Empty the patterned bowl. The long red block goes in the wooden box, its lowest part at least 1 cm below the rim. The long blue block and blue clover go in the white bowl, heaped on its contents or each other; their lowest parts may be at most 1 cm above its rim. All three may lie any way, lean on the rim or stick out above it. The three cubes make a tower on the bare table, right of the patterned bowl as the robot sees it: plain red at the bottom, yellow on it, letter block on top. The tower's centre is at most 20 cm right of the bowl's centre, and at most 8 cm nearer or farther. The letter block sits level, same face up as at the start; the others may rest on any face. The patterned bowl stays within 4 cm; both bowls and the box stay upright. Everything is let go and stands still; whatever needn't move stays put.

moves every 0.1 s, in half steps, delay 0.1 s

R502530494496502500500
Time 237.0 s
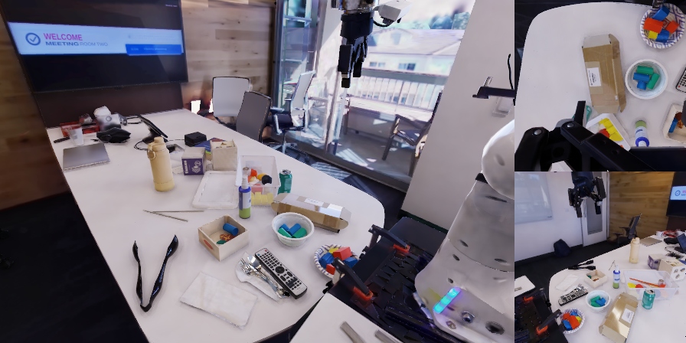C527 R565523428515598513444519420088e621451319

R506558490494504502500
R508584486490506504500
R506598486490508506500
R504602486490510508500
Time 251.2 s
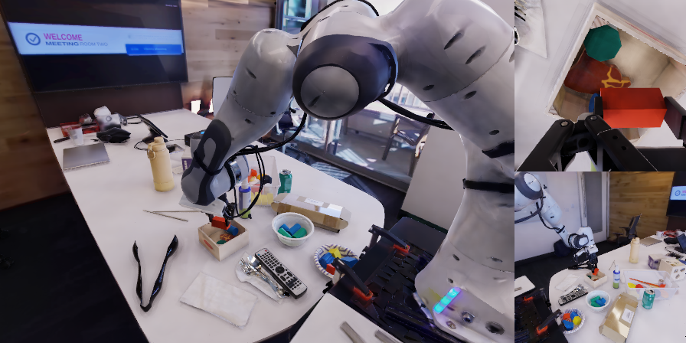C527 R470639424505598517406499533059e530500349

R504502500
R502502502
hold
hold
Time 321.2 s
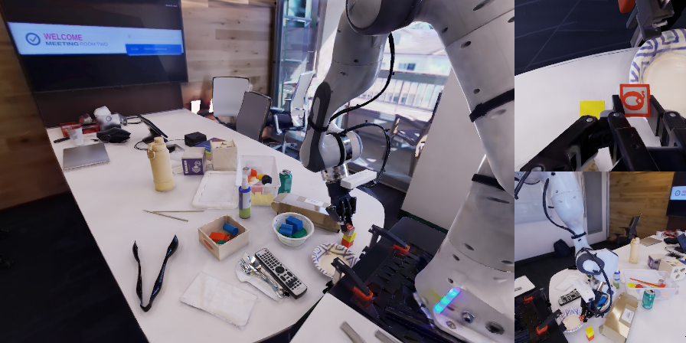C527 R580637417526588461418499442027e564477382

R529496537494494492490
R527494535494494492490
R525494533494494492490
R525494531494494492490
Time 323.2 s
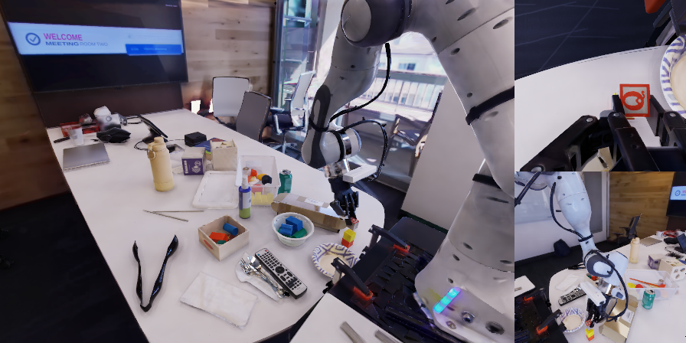C527 R586637425531586459420500440027e564481386

R496498498
R496498498
R498498498
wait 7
R500514498500498502490
R498530498
R500536498
R502538500
R506536506
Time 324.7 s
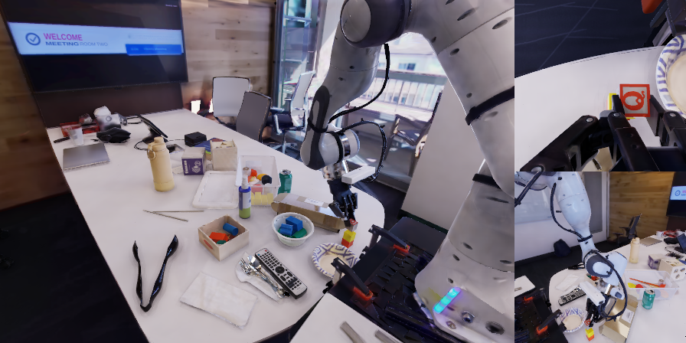C527 R585638423531585458420500439027e564481387

R504534512
R502530514
R502526516
R500524516
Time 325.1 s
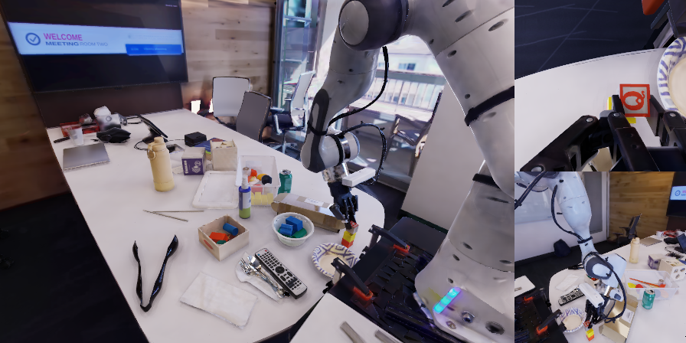C527 R586640422532585458421500439027e564483388

R500524516
R500520512
R500516508
R500510504502500502516
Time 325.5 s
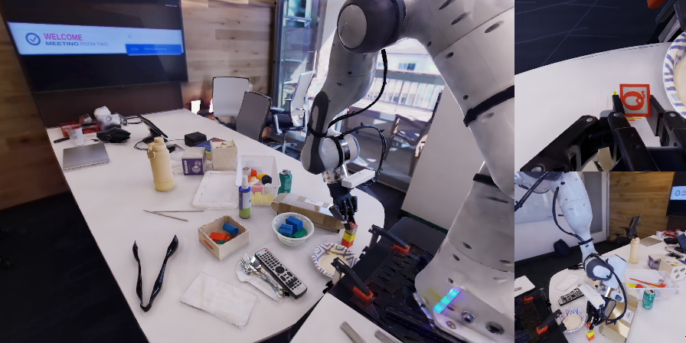C527 R586642424532586459421500439027e564484389

R498504500500500502516
R496498498500500502516
R498498498500500502509
hold
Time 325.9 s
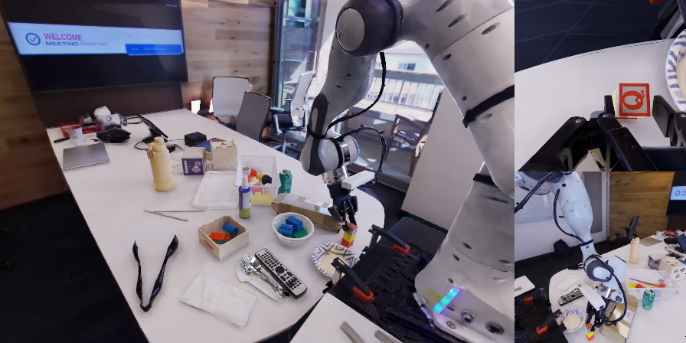C527 R586643424531586460420500439042e563485389

hold
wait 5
R500472498
R500446498
R500414498
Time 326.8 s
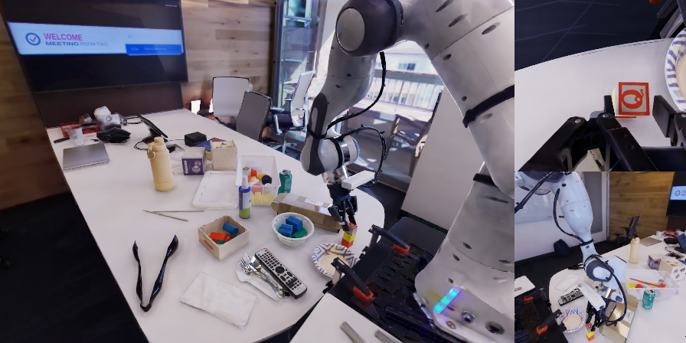C527 R586643425530586460420500439042e564484389

R502386492
R504360486496498498540
R504344480496498498540
R506378478496498496540
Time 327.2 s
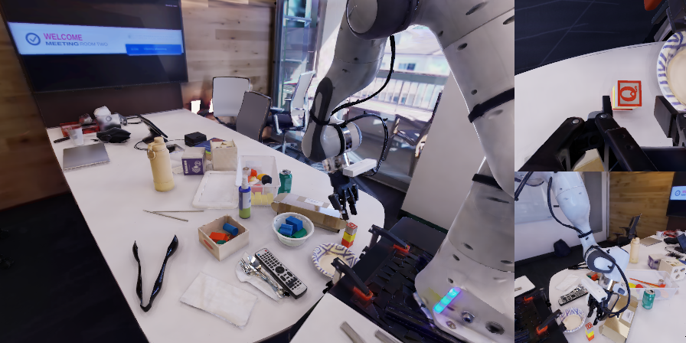C527 R585630427529587461421500439050e567477383

R507420474498500496534
R511458474498502494525
R515480474496502492517
R516488480496500490509
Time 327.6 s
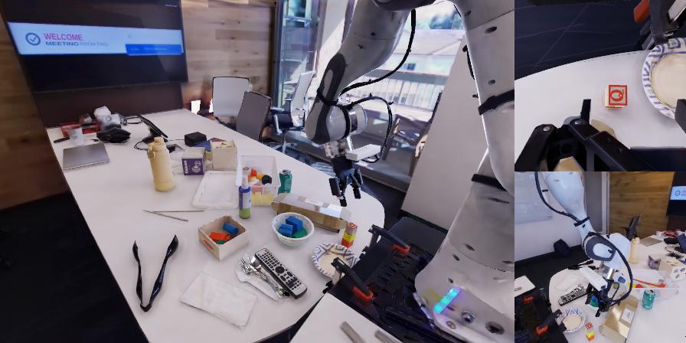C527 R584619427527588461421497439083e572468377

R516488484496500490500
R510488490498500492500
R506488494
R502490498
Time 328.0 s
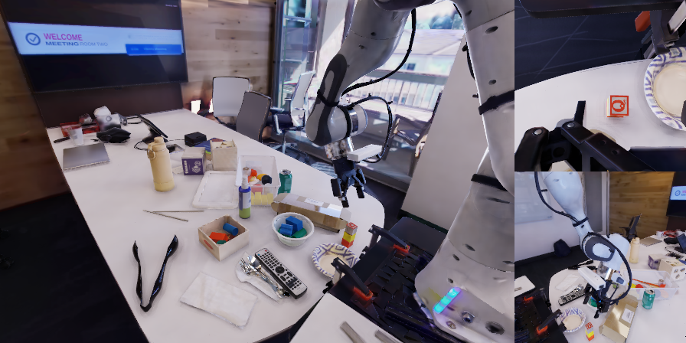C527 R586619425531586460421500439088e572468377

R500492500
R500496500
hold
hold
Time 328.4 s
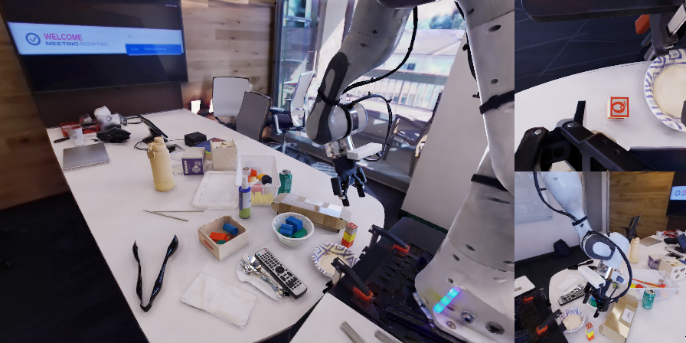C527 R586618424531586460421500439088e572467376

hold
hold
hold
hold
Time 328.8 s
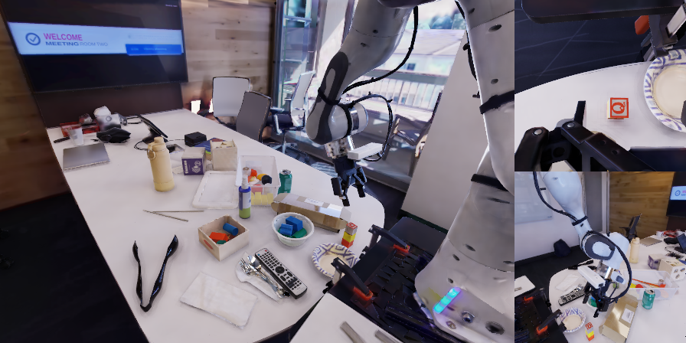C527 R586618424531586460421500439088e572467376

hold
hold
hold
hold
